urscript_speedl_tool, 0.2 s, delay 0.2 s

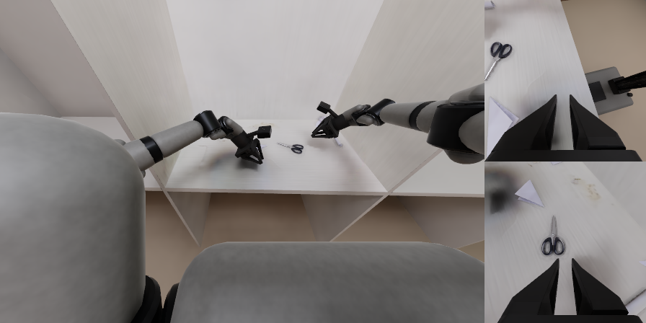R 324 412 578, -58 75 33, 48 -1 88, 21. L 67 415 419, 65 74 -18, -26 0 -97, 21. Base. Camera 497, 0 71 70, 100 0 0

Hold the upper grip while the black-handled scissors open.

speedl(in_tool([0.010, -0.006, 0.009, 0.01, 0.02, 0.00]), a=5) # right
rq_move(192) # right
speedl(in_tool([0.000, 0.000, 0.000, 0.00, 0.00, 0.00]), a=5) # left
rq_move(193) # left
set_base([0.000, 0.000, 0.00])
